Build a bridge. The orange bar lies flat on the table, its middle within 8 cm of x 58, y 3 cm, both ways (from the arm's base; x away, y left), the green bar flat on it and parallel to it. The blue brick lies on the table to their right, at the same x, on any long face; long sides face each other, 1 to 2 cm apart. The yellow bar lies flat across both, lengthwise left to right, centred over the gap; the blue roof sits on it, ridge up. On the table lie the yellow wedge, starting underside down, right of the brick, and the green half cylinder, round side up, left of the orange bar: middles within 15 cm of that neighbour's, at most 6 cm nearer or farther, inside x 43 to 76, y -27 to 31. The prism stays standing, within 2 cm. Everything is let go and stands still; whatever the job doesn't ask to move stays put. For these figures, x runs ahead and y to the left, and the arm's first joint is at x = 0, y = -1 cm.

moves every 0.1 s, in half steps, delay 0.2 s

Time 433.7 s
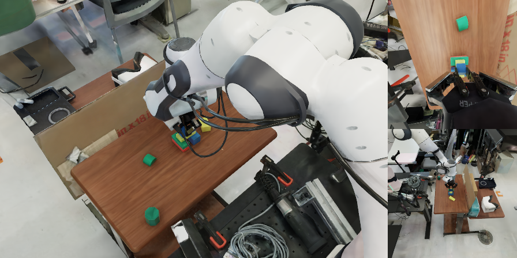C553 R491731423500600500439500580029e534588347

R503500497
R503500497
R503500497
R503500497
R503498497501500498530
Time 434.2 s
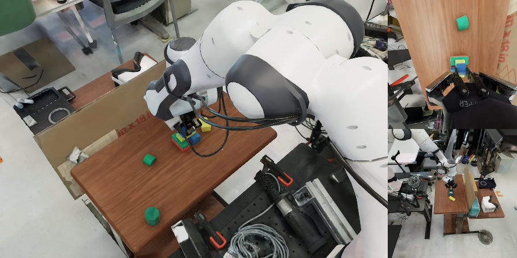C553 R492731424500600500439500579029e534588347

R503498497501500498530
R508486491501500498530
R509474486501500498523
R507448488501500498513
R507424488
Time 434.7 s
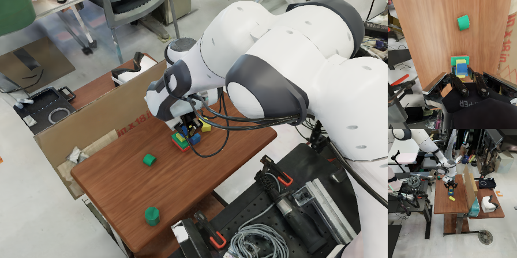C553 R492731423500600499439501579054e535587346

R513398484
R518380478
R525378469
R529384462
R526416465
